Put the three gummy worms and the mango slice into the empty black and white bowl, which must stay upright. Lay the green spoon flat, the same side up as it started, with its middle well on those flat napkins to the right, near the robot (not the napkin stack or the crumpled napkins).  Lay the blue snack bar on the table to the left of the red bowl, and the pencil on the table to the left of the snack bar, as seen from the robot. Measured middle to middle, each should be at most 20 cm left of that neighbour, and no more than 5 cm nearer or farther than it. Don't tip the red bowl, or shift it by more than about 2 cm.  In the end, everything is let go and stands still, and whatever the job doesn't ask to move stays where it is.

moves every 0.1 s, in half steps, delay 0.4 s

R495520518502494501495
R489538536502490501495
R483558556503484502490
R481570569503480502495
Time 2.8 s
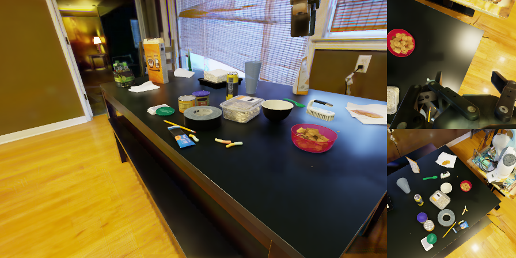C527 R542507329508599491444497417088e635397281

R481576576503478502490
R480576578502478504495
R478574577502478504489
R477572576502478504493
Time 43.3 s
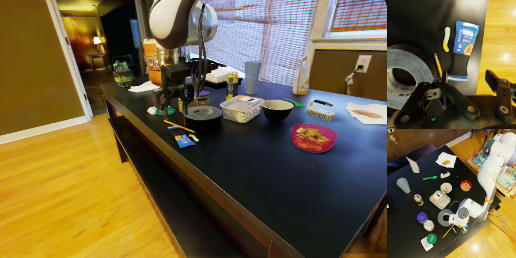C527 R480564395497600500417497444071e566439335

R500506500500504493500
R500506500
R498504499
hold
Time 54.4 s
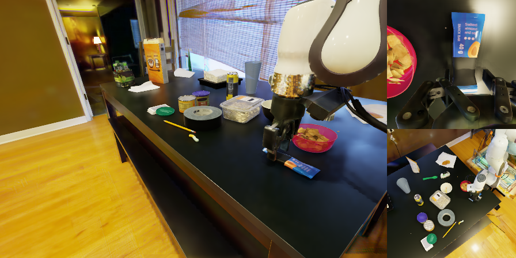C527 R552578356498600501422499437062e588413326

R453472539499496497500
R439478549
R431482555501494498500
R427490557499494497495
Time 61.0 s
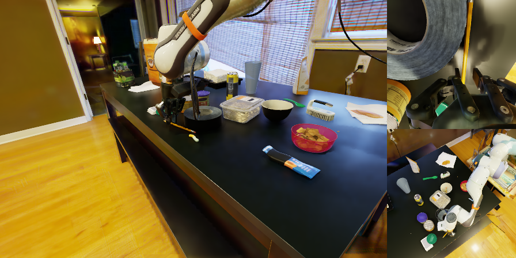C527 R472581422489599510432500426029e563467346

R495502508
R495502508
R496504507503502502471
R498504503502502501471
R499502502500502500473
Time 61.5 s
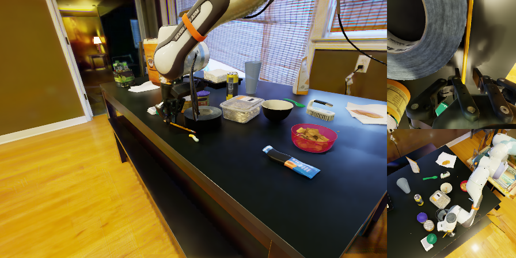C527 R471581422488599510432500426029e563468346

R497500501500502500484
R498474499500502500494
R501448498500502500494
R502416497500502500494
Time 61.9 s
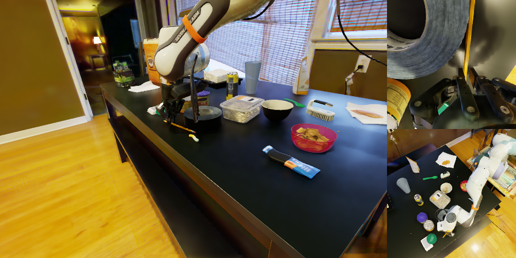C527 R471582423487599512432500427011e563469346

R506390494
R515412488
R525444480496502492494
R530476476494500491494
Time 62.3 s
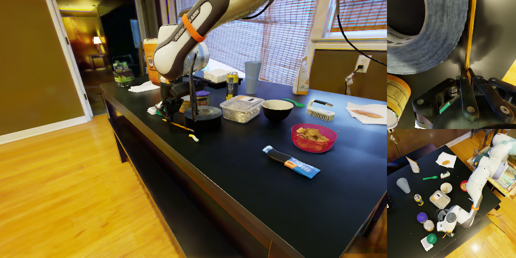C527 R469579424486598513432500427006e563468346

R531494475494500491494
R530498476494502491494
R528494480494502491494
R525492480494500494494
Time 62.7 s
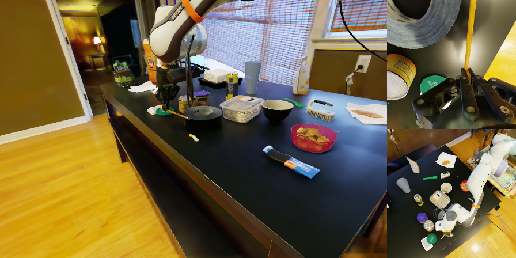C527 R467567426484598515432500427006e564462346

R520494484496500495494
R515500488
R509504494
R502506497
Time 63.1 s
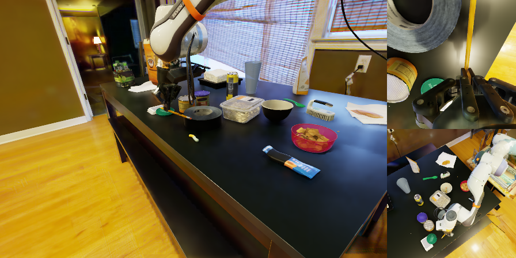C527 R469567425485598513432500427006e564460345

R499504502
R495502504
R495500504
R494500506
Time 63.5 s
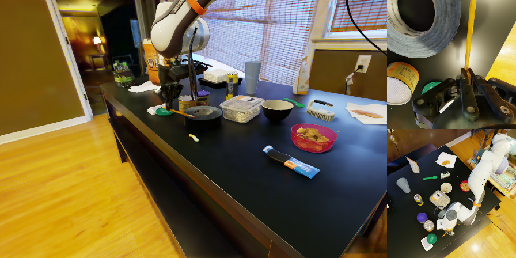C527 R471566423487599512432500427006e565457345

R494500506
R495500504
R495500504
R495500504
R494500506
R513500484
R529502464500502500494
R548502441
R564498425500504500494
R575494415
R582490411501504498494
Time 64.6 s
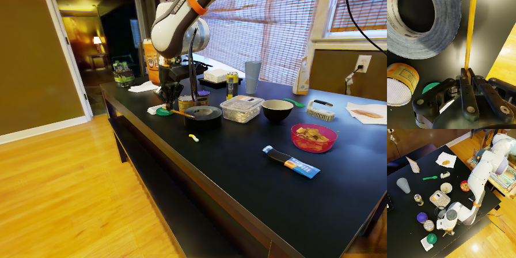C527 R472567422488599512432500427006e565456345

R588488409501504498494
R592488410
R593488413503504499494
R593486413503506499494
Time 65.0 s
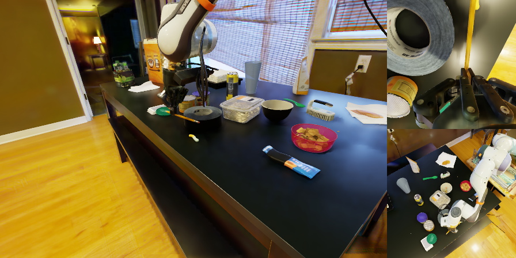C527 R477568414487599511431499428006e566448342

R590486413503506499494
R590486413
R588486414
R586486416503504499494
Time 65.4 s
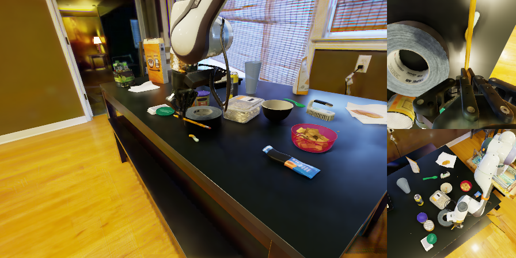C527 R486568403488599511429499429006e569437338

R585486417
R584484419503504502494
R584484419503504502494
R584484419
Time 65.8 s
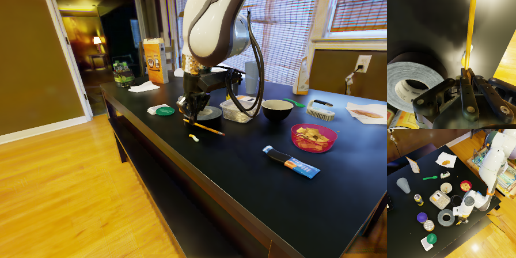C527 R496568391489599511428500431006e573428332

R581486419502504501494
R580486418
R579486420
R579488420503504502494
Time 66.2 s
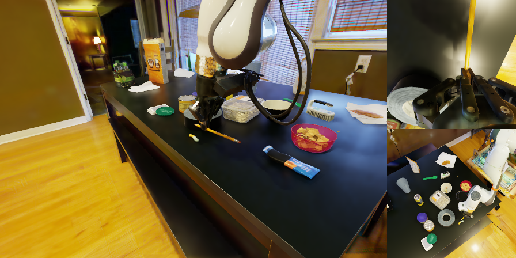C527 R506568380489599512426500433006e576422327

R578490422
R578494422
R575498422502504504494
R574502424502504504494
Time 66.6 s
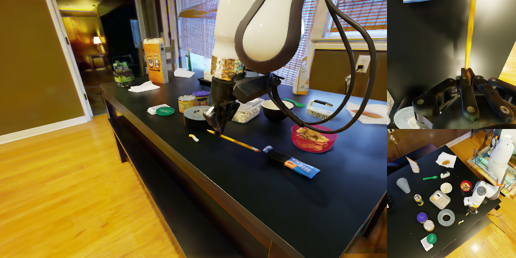C527 R515569369490599512425500434006e579417322

R570508429502506504494
R562512438501506503494
R549510451
R536514466
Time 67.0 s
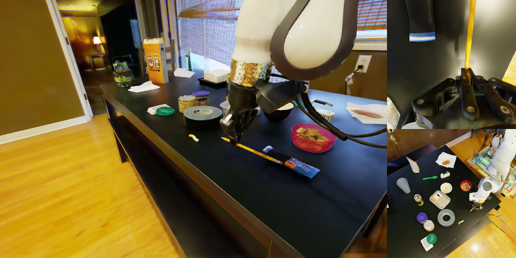C527 R525570358490599513424501435006e580413317

R528516480
R520520487
R515522491
R512522493
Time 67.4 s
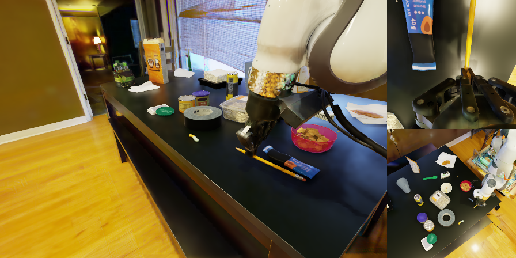C527 R533573349491599512423501437006e579413314

R506522494
R503522495
R501522496
R499522497
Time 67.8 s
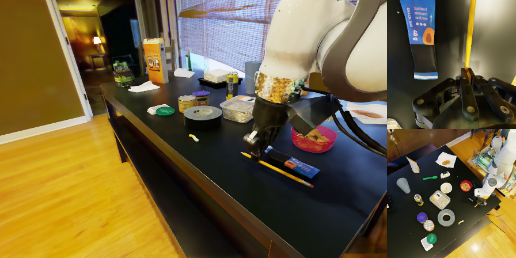C527 R536576347491599512422501437006e578414314

R498516499
R496510502
R493506503
R493504503
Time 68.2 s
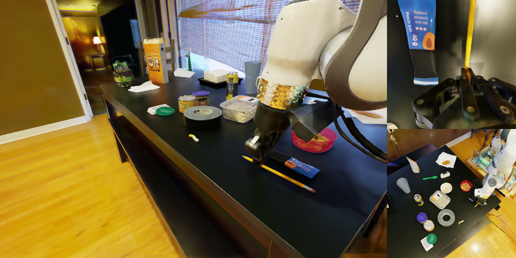C527 R537578347491599513422501437006e576416314

R494504501
R496504502
R497504501501502503518
R499504502501502503518
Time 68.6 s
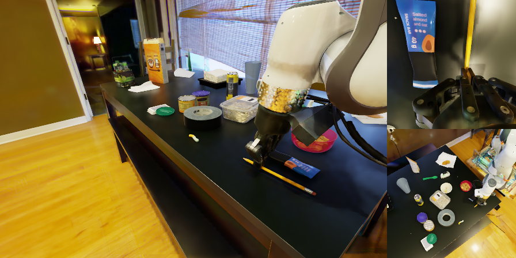C527 R537580346491599513423501437006e574417314

R501502503502500501518
R501502503502500501508
hold
hold
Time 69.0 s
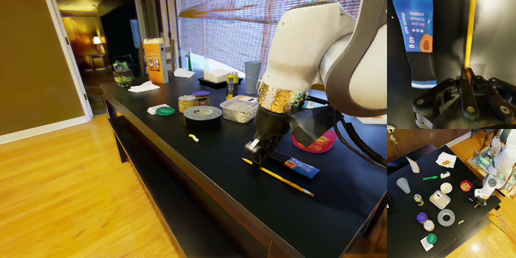C527 R536580346490599513422500437011e574417315

hold
hold
R502474497
R506450494
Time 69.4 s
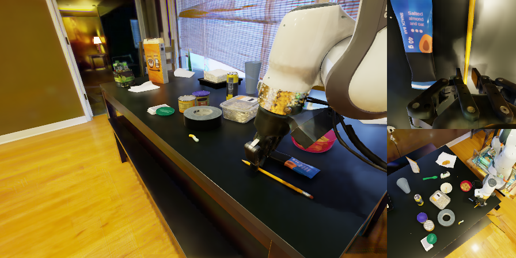C527 R536581347489598514421500438025e574418315

R499436502498502496500
R498428506493506493500
R483432522489508491500
R467436543489508491500
R473454537491506492500
R465466546493506493510
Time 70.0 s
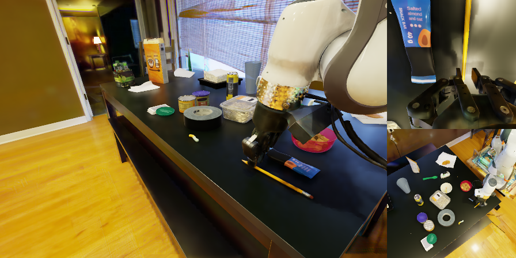C527 R535577347488598514421500439025e576416314

R461476549491504492510
R449482555491504492508
R441484564491504492500
R438492569493504493500
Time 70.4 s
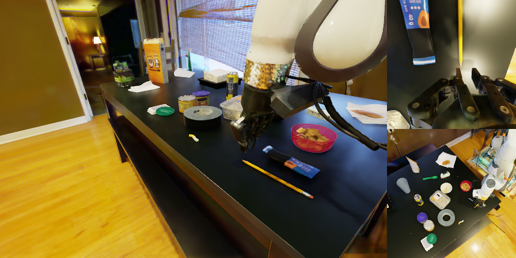C527 R529569353491599511418499443025e582411314

R437498571493504493500
R435504570491504492500
R435506570491504492500
R434506572489504491500
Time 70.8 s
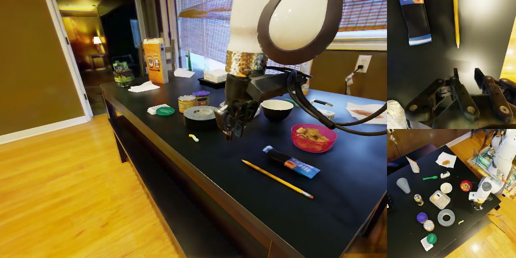C527 R522565361493599509416499445034e583412316

R434506572489504491500
R453508550491502492500
R457508548493502493500
R461506541493502493500
